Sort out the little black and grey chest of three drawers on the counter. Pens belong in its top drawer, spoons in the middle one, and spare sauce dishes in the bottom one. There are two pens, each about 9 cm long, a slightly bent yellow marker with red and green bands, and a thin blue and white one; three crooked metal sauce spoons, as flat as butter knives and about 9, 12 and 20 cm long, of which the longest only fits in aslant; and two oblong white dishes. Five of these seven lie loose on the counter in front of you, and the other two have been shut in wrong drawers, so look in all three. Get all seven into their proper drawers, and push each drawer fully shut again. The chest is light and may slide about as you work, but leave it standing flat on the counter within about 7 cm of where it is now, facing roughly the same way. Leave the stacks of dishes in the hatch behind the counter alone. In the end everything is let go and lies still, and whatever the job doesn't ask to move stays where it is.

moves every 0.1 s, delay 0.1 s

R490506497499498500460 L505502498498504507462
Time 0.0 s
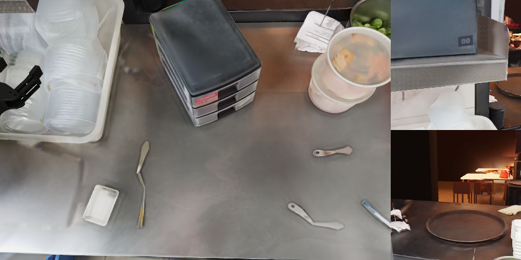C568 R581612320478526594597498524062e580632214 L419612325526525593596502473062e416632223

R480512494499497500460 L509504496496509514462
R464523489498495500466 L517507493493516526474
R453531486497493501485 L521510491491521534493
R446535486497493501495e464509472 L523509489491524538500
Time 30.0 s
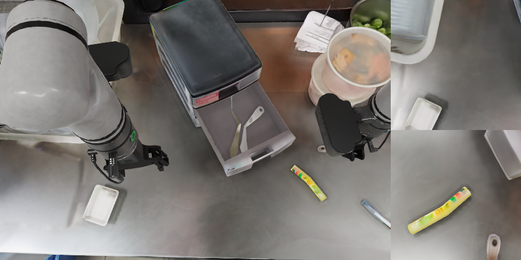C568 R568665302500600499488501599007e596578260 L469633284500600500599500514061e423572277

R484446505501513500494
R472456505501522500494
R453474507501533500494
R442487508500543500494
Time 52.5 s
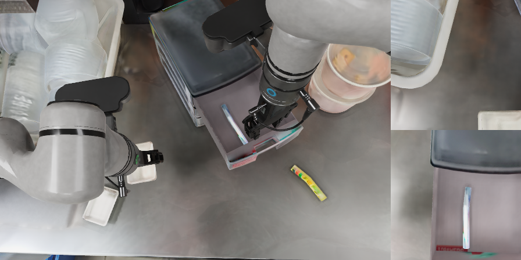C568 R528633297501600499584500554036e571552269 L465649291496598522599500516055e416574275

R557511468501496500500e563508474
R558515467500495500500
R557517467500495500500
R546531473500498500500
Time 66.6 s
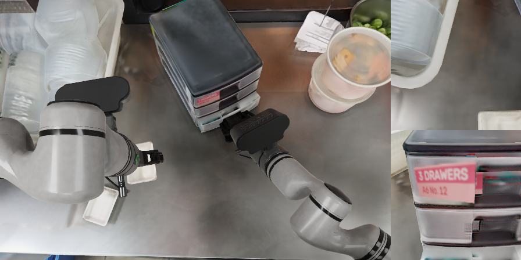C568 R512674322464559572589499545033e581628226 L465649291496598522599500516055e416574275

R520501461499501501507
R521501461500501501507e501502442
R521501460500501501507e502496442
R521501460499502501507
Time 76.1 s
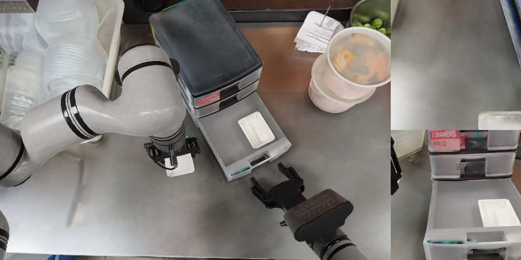C568 R529672290464558573589500545062e577623179 L488657299499600506597500524055e441585278

L558489523503486500490
L554491520502488500490
L539506514501491500490
L528520508501495500490
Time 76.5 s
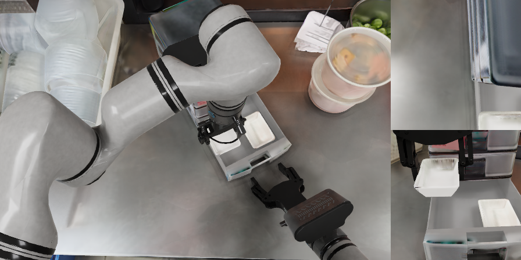C568 R529672290464558573589500545062e577623179 L508654308498600508590498543055e463579275

L513532502
L505536499
L500531498
L499523499
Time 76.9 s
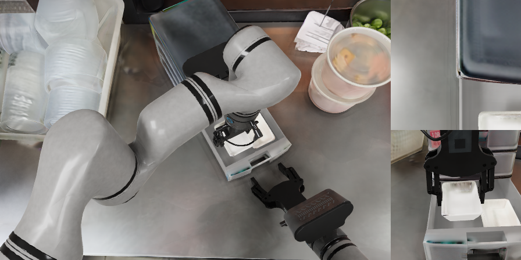C568 R529672290464558573589500545062e577623179 L511667309497600508589499545055e471582272

L500511499500500500514
L499505499500500500508
L500501500501500500506
hold
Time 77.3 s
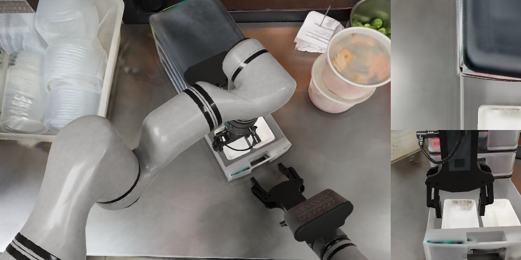C568 R529672290464558573589500545062e577623179 L511669308498600508589498545061e471585271

hold
L498500501
hold
hold
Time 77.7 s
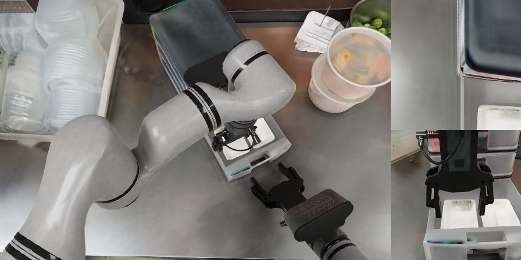C568 R529672290464558573589500545062e577623179 L511669308498600509589498545061e470585271

hold
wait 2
L500489500
L500479500
L492468495499502500500
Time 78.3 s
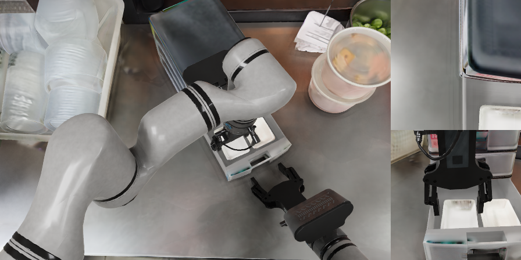C568 R529672290464558572589500545062e577623179 L511666308497600509589499545061e467583273

L484463489498504499500
L466468481497505499500
L453475475497507499500
L446479471497508500500
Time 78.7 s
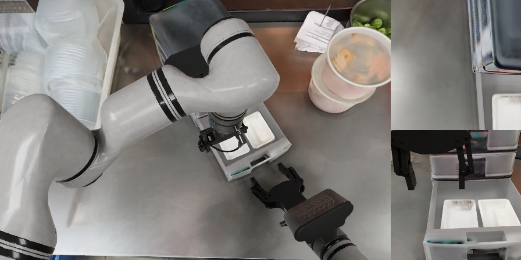C568 R529672290464558573589500545062e577623179 L500653300499600506593499536061e454581277

L446478471497508500500
L452480473496507499500
L456483477497506499500
L468488483498504500500
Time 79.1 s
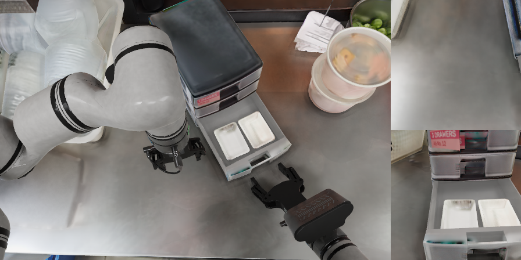C568 R529672290464558573589500545062e577623179 L482646290500600502597500526061e436582279

L478491488498503500500e474484497
L491495494e484484498
L496496500
L501499500
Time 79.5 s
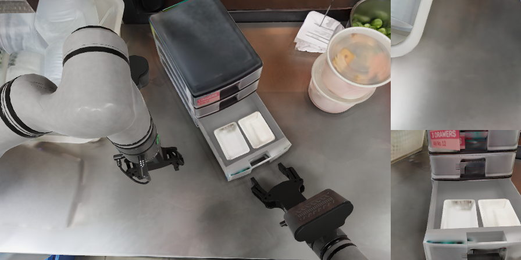C568 R529672290464558573589500545062e577623179 L474643286500600500597500523061e427579278

hold
hold
R496501507
R493503514
R488501522499500500500
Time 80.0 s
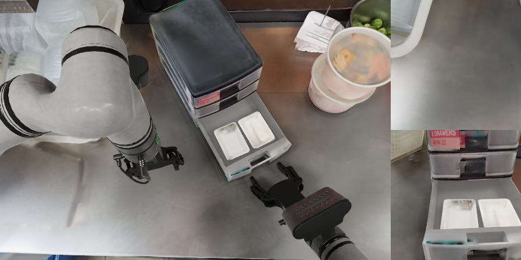C568 R528673291464559572589500545062e576625181 L474643286500600500597500523061e427578278

R486500527
R479497537499500499500
R475497544498500499500
R470494548499499500500
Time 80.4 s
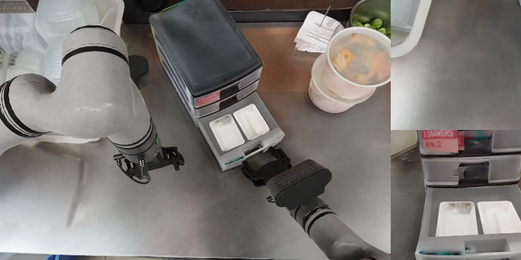C568 R522674306466562570590500544062e569633198 L475643286500600500597500522061e427578278

R470494548499499500500e490508565
R474494540499499499500e498501557
R480494533500498498500
R487497523
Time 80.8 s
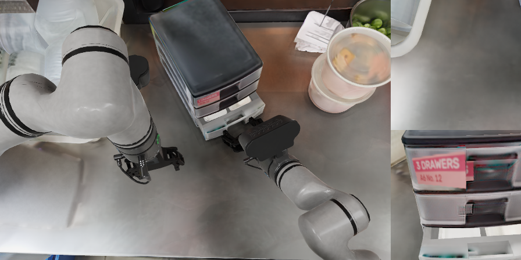C568 R513674322466565568590500544062e565636219 L475643286500600500597500522061e427578278

R489497516
R491497512e512493522
R493498513e516491523
R499498510
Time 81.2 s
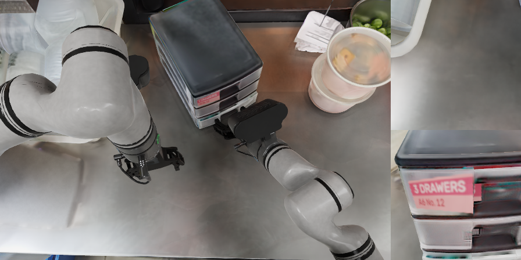C568 R509673327466565568590501544062e566634227 L475643286500600500597500522061e427578278

R500498504
R503496493
R508495485
R515489477e525496489
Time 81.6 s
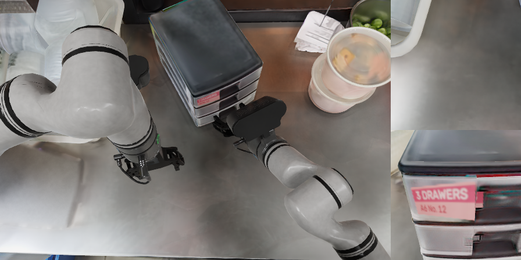C568 R510671325465564569589501545062e570633227 L475643286500600500597500522061e427578278

R518482473e530493491
R518474473
R519474472
R514479479
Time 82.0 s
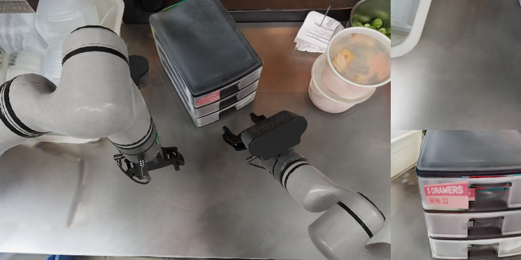C568 R515663315465564569589500545062e577632224 L475643286500600500597500522061e427578278

R511486486e515493500
R506494493e511495503
R502498498
hold
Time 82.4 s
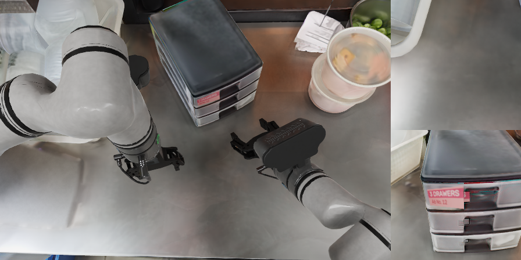C568 R518658311466564569590500545062e581630223 L475643286500600500597500522061e427578278

hold
hold
hold
hold
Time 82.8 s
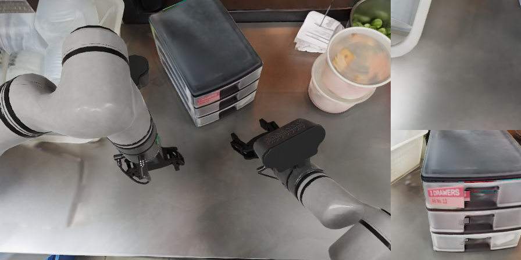C568 R518658310466564568589500545062e581630223 L475643286500600500597500522061e427578278

hold
hold
hold
hold
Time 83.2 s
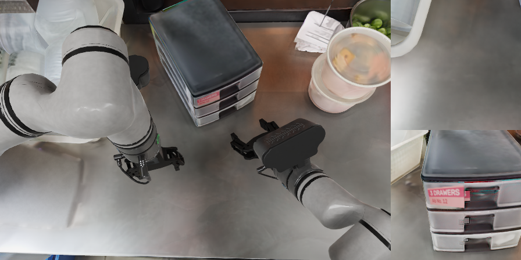C568 R518658310466564568589500545062e581630223 L475643286500600500597500522061e427578278

hold
hold
hold
hold
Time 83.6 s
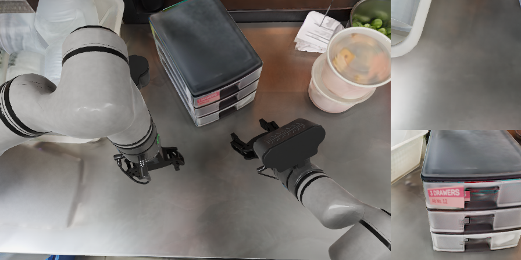C568 R518658310466564568589500545062e581630223 L475643286500600500597500522061e427578278

done
